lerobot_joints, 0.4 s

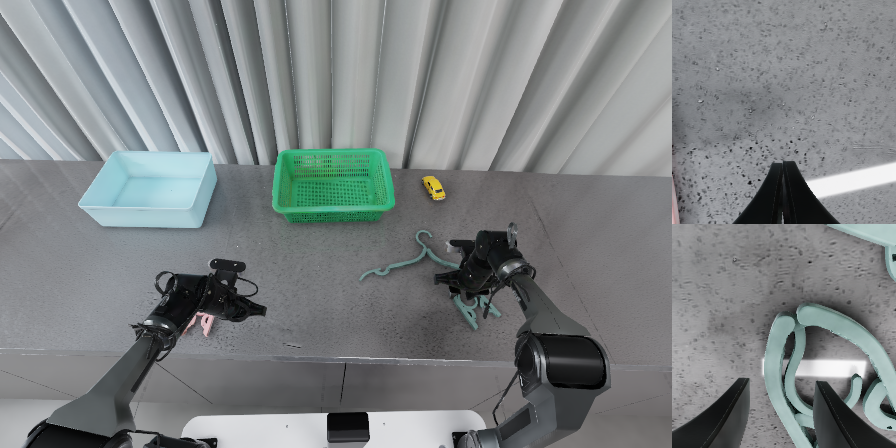R joints -3 101 -74 0 68 1, 329 -319 30, 1 0 -100, -7 -100 0, 37. L joints -14 80 -54 -7 54 2, 279 220 64, 25 -14 -96, -19 -98 9, 0. Camera -47 16 788, 63 -3 -78, -2 -100 2
{"right_j1.pos": -3.5, "right_j2.pos": 101.4, "right_j3.pos": -73.7, "right_j4.pos": -0.1, "right_j5.pos": 68.2, "right_j6.pos": 0.7, "right_grip.pos": 38, "left_j1.pos": -13.6, "left_j2.pos": 80.2, "left_j3.pos": -54.3, "left_j4.pos": -6.7, "left_j5.pos": 54.0, "left_j6.pos": 1.5, "left_grip.pos": 0}

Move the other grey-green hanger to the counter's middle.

{"right_j1.pos": -3.4, "right_j2.pos": 103.2, "right_j3.pos": -72.5, "right_j4.pos": -0.2, "right_j5.pos": 64.9, "right_j6.pos": 1.9, "right_grip.pos": 39, "left_j1.pos": -13.6, "left_j2.pos": 80.2, "left_j3.pos": -54.3, "left_j4.pos": -6.7, "left_j5.pos": 54.0, "left_j6.pos": 1.5, "left_grip.pos": 0}
